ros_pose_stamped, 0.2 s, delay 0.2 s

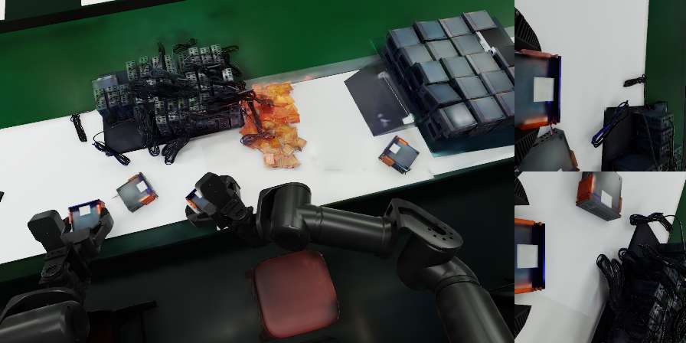R 552 122 35, 65 44 -62, 56 -83 0, 94. L 554 403 59, 79 3 -61, 5 -100 1, 79. Camera 235 50 885, 37 -9 -92, -24 -97 0
right_pose: {position: {x: 0.5521, y: 0.1223, z: 0.0355}, orientation: {x: -0.861, y: -0.262, z: -0.416, w: 0.128}}
right_gripper: {position: 0.0944}
left_pose: {position: {x: 0.5539, y: 0.4027, z: 0.0592}, orientation: {x: -0.898, y: -0.022, z: -0.440, w: 0.006}}
left_gripper: {position: 0.0791}

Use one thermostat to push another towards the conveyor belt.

right_pose: {position: {x: 0.5545, y: 0.1216, z: 0.0295}, orientation: {x: -0.861, y: -0.263, z: -0.418, w: 0.127}}
left_pose: {position: {x: 0.5538, y: 0.4028, z: 0.0590}, orientation: {x: -0.898, y: -0.023, z: -0.439, w: 0.006}}
left_gripper: {position: 0.0610}
